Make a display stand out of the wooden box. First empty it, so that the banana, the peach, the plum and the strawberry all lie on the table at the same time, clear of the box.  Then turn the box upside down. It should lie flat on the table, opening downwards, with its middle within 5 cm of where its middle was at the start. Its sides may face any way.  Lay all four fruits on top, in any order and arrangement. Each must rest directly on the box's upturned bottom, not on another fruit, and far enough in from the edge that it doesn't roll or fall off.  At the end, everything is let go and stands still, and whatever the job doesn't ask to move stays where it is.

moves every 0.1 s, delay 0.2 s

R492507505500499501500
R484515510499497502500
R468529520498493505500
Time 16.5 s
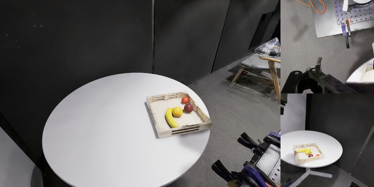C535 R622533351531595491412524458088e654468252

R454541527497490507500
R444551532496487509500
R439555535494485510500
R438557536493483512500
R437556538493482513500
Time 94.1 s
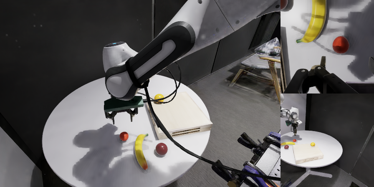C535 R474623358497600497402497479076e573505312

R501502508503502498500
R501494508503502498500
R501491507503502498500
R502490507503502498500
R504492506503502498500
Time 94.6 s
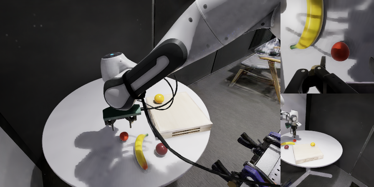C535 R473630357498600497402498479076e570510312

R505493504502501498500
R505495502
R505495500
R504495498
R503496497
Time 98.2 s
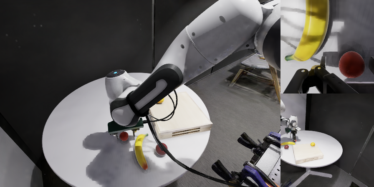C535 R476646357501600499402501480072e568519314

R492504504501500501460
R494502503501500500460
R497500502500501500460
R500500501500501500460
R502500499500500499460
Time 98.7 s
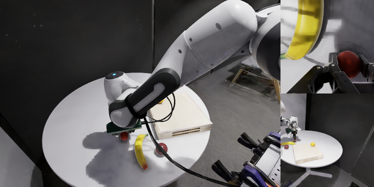C535 R473648358499600500402499480041e567522314

R503500499500500499460
R503500499
R503500499
R503500499
R503500499
R503500499
R503500499
R503500499
R503500499
R503500499
R503500499
R503500499
R503487499
R503475499
R503450500
R502426501
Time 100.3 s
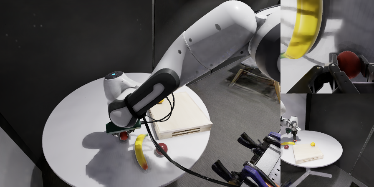C535 R474647358501600499402501481041e568520314

R516412508
R531408514
R555429525
R572450532
R584473538
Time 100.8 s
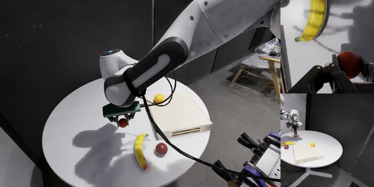C535 R477622363501600501402501482041e573507314

R587486539499498502490
R584492539500497503490
R581492538500497504490
R578492537500497504490
R576491537501497505490
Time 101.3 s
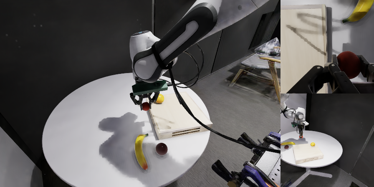C535 R508618381504600499402504483041e586492319

R568501535501498505490
R561511532501498505490
R540522520501498505490
R520530510501498506490
R502529503501498506490
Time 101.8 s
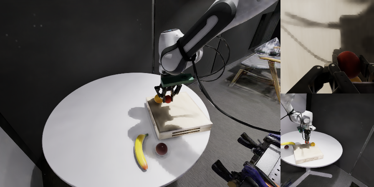C535 R537622396505600498402505483041e595488324

R492527500501498506490
R488521501501498506490
R488515503501498506490
R488509504501499506490
R488506505501499506490
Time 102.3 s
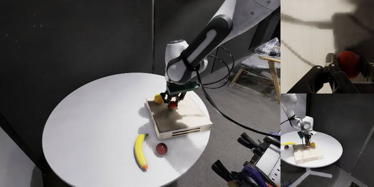C535 R540632396505600498402505482041e595490327

R488502506501499506490
R488500506501499506490
R487499506501499506490
R487499506501499506490
R487499506501499506490
R487499506501499506490
R490499506501499505490
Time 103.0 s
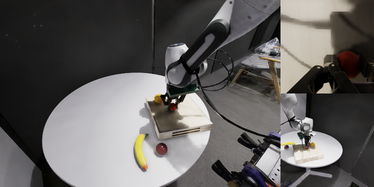C535 R540634395504600499402504481041e594492328

R494499505501500503490
R497499503
R499499501
hold
hold
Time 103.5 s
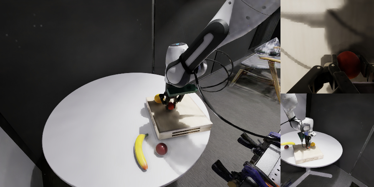C535 R537634397500600500402500481041e594492328

R500500500500500500520
R500500500500500500520
R501488500500500500520
R501477500500500500512
R498458491
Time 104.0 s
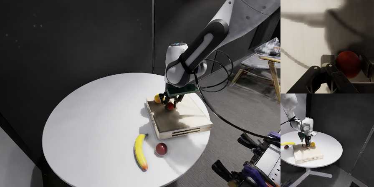C535 R537634397500600500402500481052e595492328

R497441481
R492446454499500498504
R489457430
R487474411499501497509
R488487403499501496505
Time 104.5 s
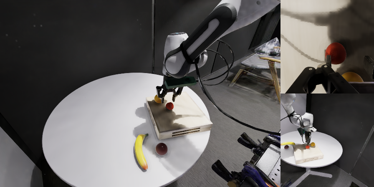C535 R532621394497600501402497480062e597486323

R490493404500501497509
R491495410501501497505
R492498417502502498507
R493501423503502498500
R496510438503502498500
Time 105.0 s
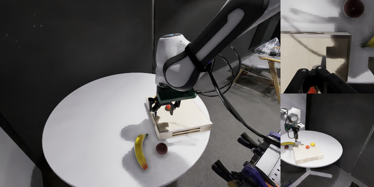C535 R521618361498600497402498479075e597479311

R500519451503501498500
R505523472503501498500
R508525487503501498500
R509518497503501498500
R508511501503501498500
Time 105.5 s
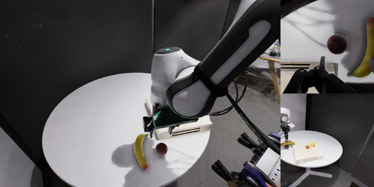C535 R516624339499600497402498480078e594478304

R507504501503501499500
R506500502503501499500
R506500502503501499500
R507500501502501498500
R507500500
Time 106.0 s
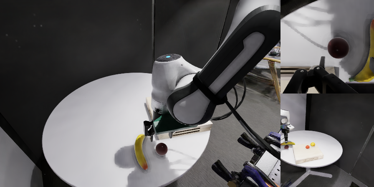C535 R517627339499600498402498480078e592479305

R506499500
R504499499
R502498499
R501497499
R501497499
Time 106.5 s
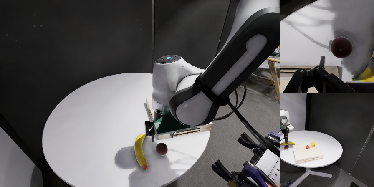C535 R518628339500600499402500481078e592479305

R501497500
R501498500
hold
hold
hold
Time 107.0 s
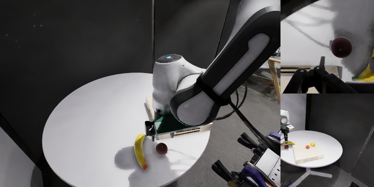C535 R518627339500600499402500481078e592479305

hold
R500510500
R500520500
R500535500
R498547501
R496550502
R495547503
R492538504
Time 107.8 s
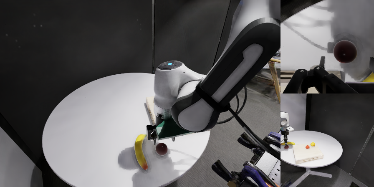C535 R520634338501600499402501481078e590482306

R490530505
R489522505
R489518505
R489514505
R490511505
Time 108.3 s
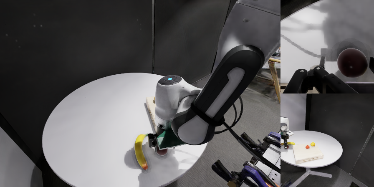C535 R521644337501600499402501481078e584488308

R491510505
R491509505
R491509505501500501460
R491509504501500501460
R493508504501500501460
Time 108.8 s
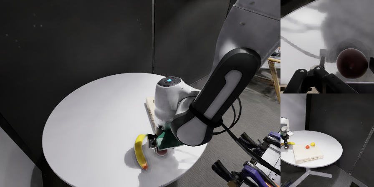C535 R520645338501600499402501481075e583489309

R495507502501500501460
R498504501500500500460
R499503500500500500460
R500503500500500500460
R501503500500500500460
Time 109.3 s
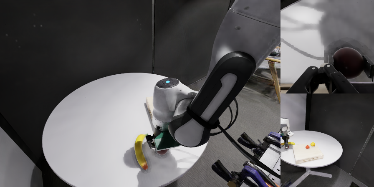C535 R518646339500600500402500481053e582490309

R501503500
R501503500
R501503500
R501503500
R501492500
R501480500
R501457500
R503434501
R510416511
R518407520
R530421539
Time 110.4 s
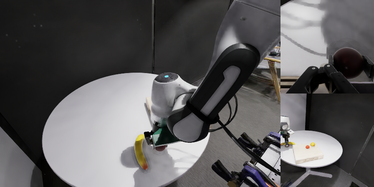C535 R515636341499600501402499481053e586486308

R540439554
R545466565498499498490
R545486569497499498490
R536507560497498499490
R527521550496498499490
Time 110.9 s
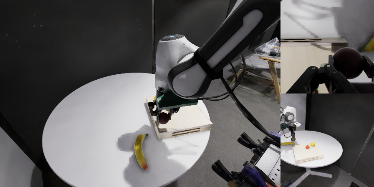C535 R523617360499600503402500483053e598477308

R514531529496498500490
R503536513496498500490
R496532502497498501490
R493526497497499502490
R493516497498499503490
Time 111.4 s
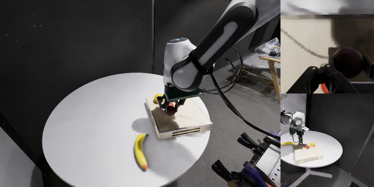C535 R533627377502600502402503482053e596482317

R494510497498499503490
R494504496498499503490
R495502496497499502490
R495502495497499502490
R496502495497499502490
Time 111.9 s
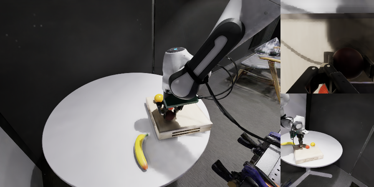C535 R532633378502600502402502482053e593486320

R496502495497499502490
R496502495497499502490
R496502495497499502490
R496502495497499502490
R496502495497499502490
R496502495497499502490
R497502495497499502520
R497502494497499502520
R497490494497499502520
R496476495497499502513
R488455488498500502500
R482438478
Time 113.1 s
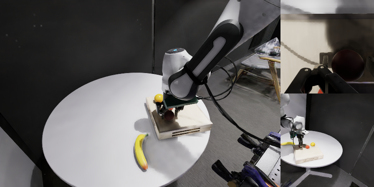C535 R532633378502600501402502481073e593486319

R466443457
R453454440
R445471429497501500493
R442484426498501499493
R444494432498502499490
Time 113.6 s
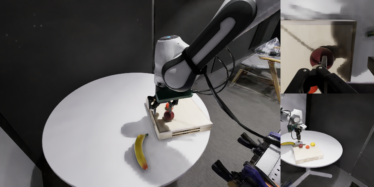C535 R519620369499600501402499480073e594482313

R446500438498502498500
R456513453499502498500
R465524466499501497500
R480527482500501497500
R489527494
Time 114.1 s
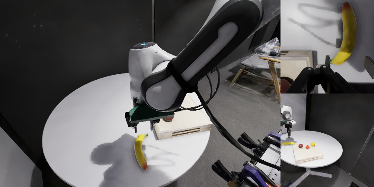C535 R496621341498600500402498481063e586485306

R495515501
R497505504
R498496504
R499492503
R500491503
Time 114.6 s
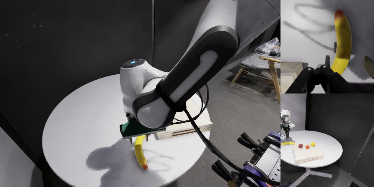C535 R493630339500600499402500481063e580491306

R501492502
R502493502
R503494501
R504494500
R504495499
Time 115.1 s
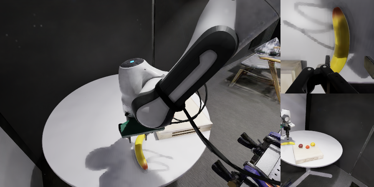C535 R492629340500600500402500481063e580491306

R505497499
R506498498
R505500498
R504500497
R503500498
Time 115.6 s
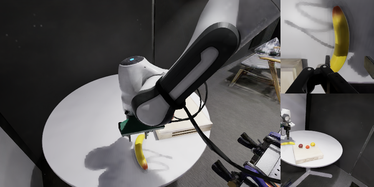C535 R493628340500600500402500482063e580491306

R501500498
hold
hold
hold
hold
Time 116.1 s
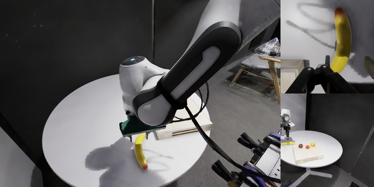C535 R493628339501600500402501481063e580491306

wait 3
R498510501500501500500
R496520502500503500500
R495535502500503500500
R493548502500504501500
R491550504500503502500
R488547505
R487537506
R486529506
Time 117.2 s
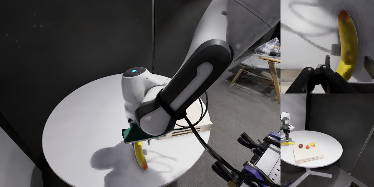C535 R496639338502600499401502484063e577495307

R486522506
R486518506
R487514506
R488512506
R489510505
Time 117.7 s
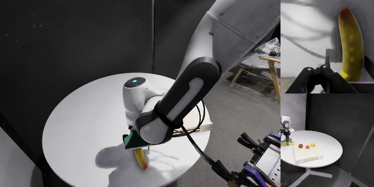C535 R495645338502600499401502485063e574500309

R489509505
R489509505501500502460
R489508505501500502460
R491508504501500502460
R494507503501500501460
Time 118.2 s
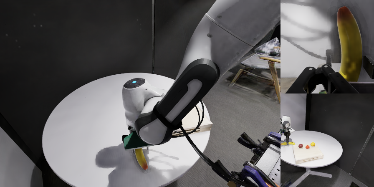C535 R494646339501600499401501485050e574501309

R497504502500500500460
R499503501500500500466
R501503501500500500467
R501503500500500500468
R502503500500500499468
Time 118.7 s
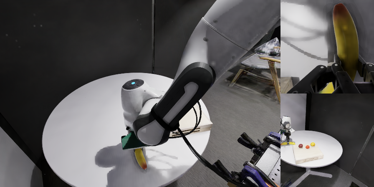C535 R492647340500600499401500485032e573502309

R502503500
R502503500
R502503500
R502492500
R502481500
R502458500
R504435500
R515417507
R526407513499498498490
R548420525499496498490
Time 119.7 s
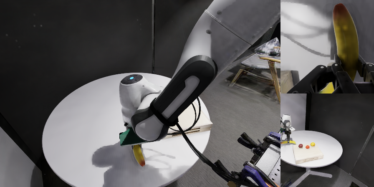C535 R489637342499600500401499485032e576498309

R566438535499494498490
R578462542498493498490
R583478544498491498490
R582487543498491498490
R578490542498490499490
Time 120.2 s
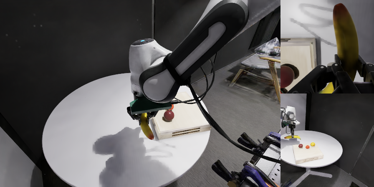C535 R505618359500600501402500481032e589485311

R573489542499490501490
R570488542499490501490
R569488542499490502490
R568487542499491502490
R567491542499492502490
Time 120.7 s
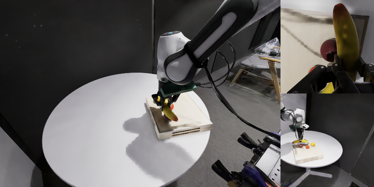C535 R531618381502600501404502471032e599481318

R566494541499494502490
R556506534499496502490
R545518526499497502490
R526527512499497502490
R512533502498498502490
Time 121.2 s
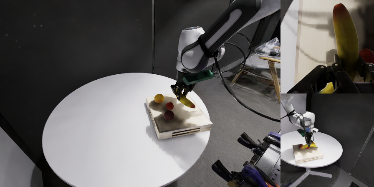C535 R555620400502600501406502466032e606481325

R501529496499498502490
R497523495499498502490
R495515497
R495509498
R495504499
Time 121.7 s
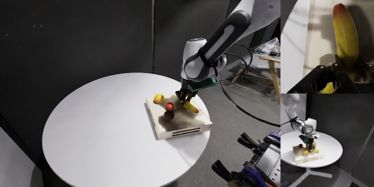C535 R559633401502600500406502465032e605486330

R495502498
R496503497
R496502497
R496502497
R496502497
R496502497
R496502497
R496502497
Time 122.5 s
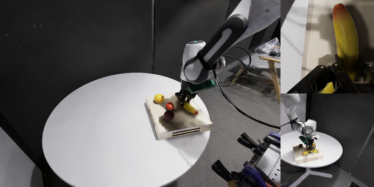C535 R559634401502600500407502465032e604487331

R496502497
R497502497499499502520
R497502497499499502520
R497492497499499502520
R497481497499500501513
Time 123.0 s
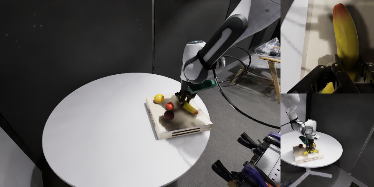C535 R559634401501600500407501464039e605487331

R498458499500500501507
R500439498
R505425491499500500522
R510418484498500500520
R515426476498500499529
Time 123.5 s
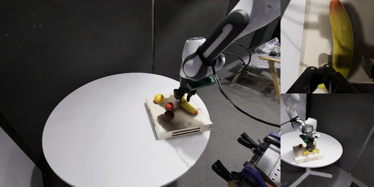C535 R556625403500600501407500464059e607484328

R520437469498500499519
R522453467498500499511
R521465468
R518477474
R514484479
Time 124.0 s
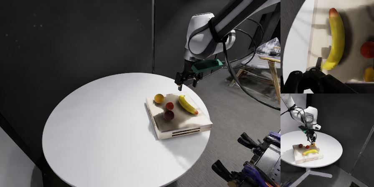C535 R559605400499600501407500464088e613474318

R512489483
R510491485
R510491486
R509490487
R508490489
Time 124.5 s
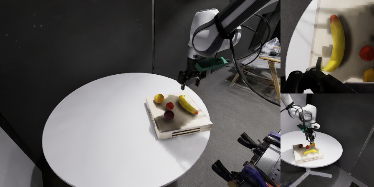C535 R560604398499600501407500464088e615472315

R506491492
R504495495
R502499498
hold
R499503502
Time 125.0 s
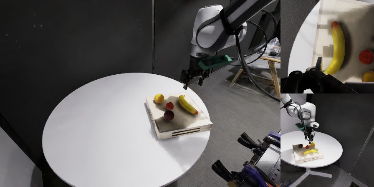C535 R562601394500600500407500464088e618470312

R499502503
R498502503
R498502503
R498502503
R498502503
R498502503
R498502503
R498501504
R498500504
R499500503
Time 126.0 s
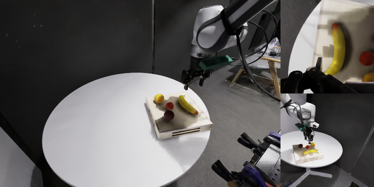C535 R563602394500600499407500464088e618470312

hold
hold
hold
hold
hold
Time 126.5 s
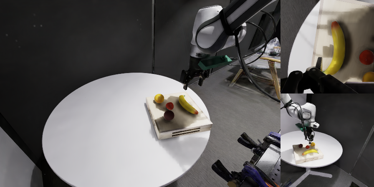C535 R562602394500600499407500464088e617470313

hold
hold
hold
hold
hold
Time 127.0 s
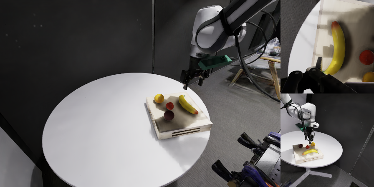C535 R562602394500600499407500464088e617470313

hold
hold
hold
hold
hold
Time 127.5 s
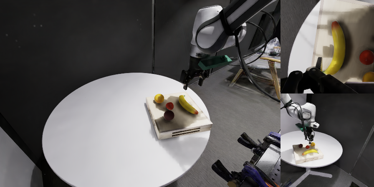C535 R562602394500600499407500464088e617470313

done
